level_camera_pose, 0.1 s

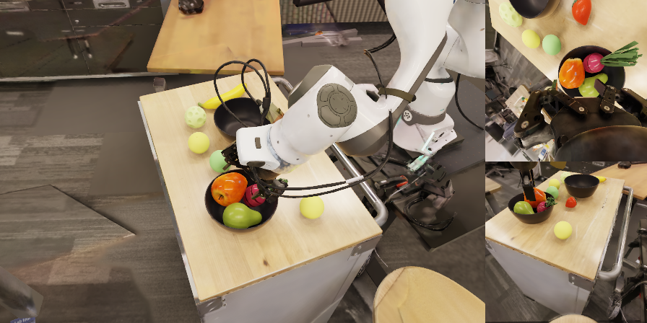R -6 623 476, -43 87 25, 70 50 -51, 87. Camera 728, 0 76 65, 100 0 0
R499656369457587525570550449087

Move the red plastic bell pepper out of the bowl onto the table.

R493664372457587525573550452087
